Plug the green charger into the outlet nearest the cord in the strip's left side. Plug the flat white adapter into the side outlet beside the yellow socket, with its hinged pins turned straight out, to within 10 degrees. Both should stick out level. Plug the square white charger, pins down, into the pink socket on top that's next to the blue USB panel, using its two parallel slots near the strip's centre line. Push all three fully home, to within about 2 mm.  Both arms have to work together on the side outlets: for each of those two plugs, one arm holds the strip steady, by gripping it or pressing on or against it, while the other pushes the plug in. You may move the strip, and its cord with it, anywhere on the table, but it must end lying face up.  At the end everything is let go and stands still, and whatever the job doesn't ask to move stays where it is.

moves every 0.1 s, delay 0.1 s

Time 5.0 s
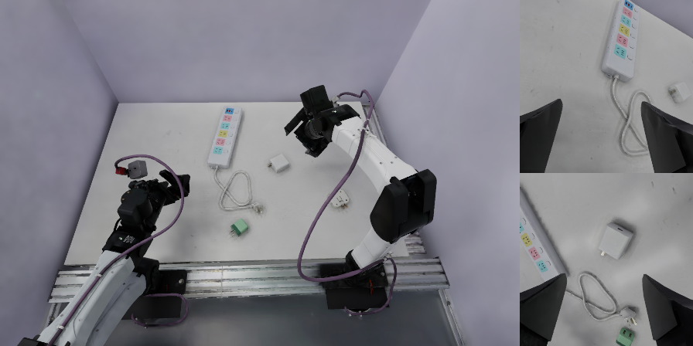C559 R528674384497587550573536442082 L433678349509524597587452504087

R489531507472512503500
R490533503472513503500
R492535499472514502500
R494535496472514501500
R497530493476513501500
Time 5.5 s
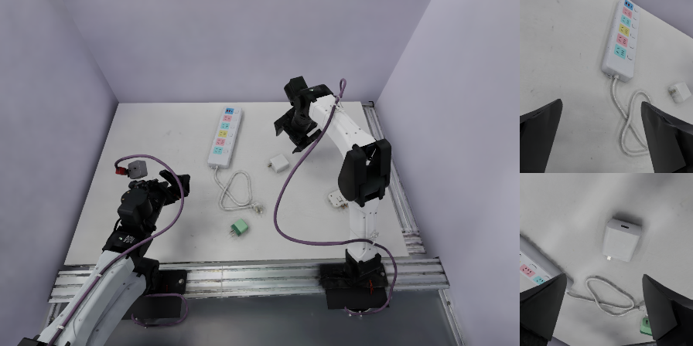C559 R521690391499598520562516424082 L433678349509524597587452504087

R500524489479512500500
R503519486481511499500
R503515489484510499500
R504510490488508499500
R506506489490506499500
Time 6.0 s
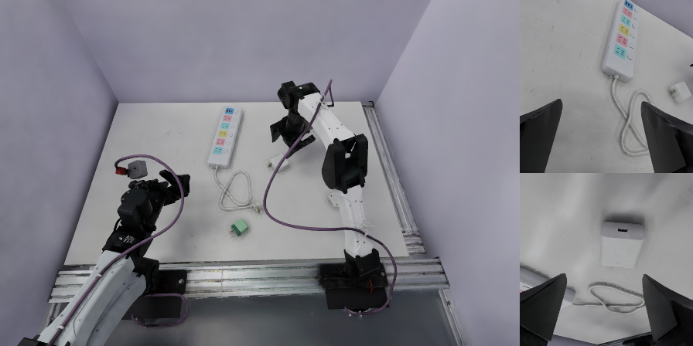C559 R519698391499600505556505417082 L433678349509524597587452504087

R508500489493504499500
R507496493495503499500
R507497495496503499500
R507497495496503499500
R507498494496503499500
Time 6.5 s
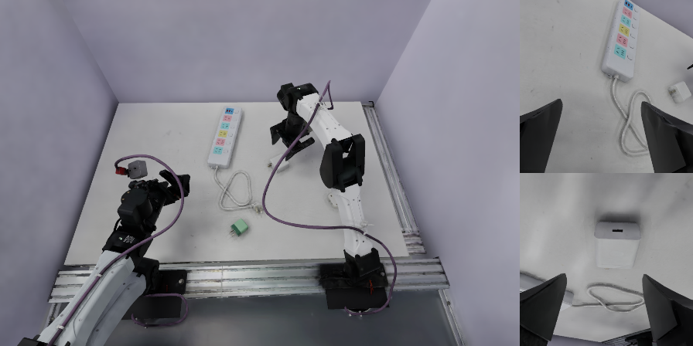C559 R519698390499600502554502416082 L433678349509524597587452504087

R507499494496503499500
R507499495496502499500
R507499495496502499500
R507499495496502499500
R507499495496502499500
R507499495497502499500
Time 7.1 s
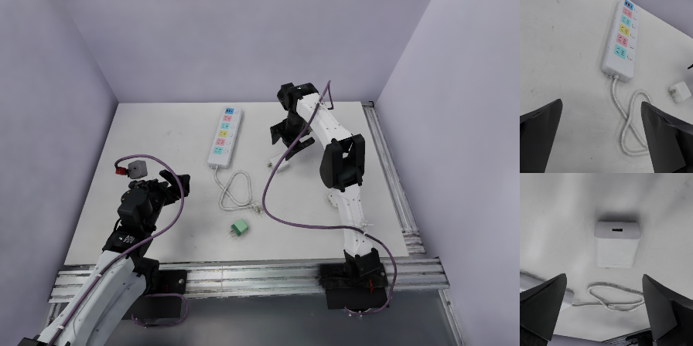C559 R519698389499600501554502416082 L433678349509524597587452504087

R506499495497502499500
R505500495497502499500
R504500495497502499500
R504500495497502499500
R504500495498501499500
R504499495
R504500495
R504500495
R504500496
R504499496
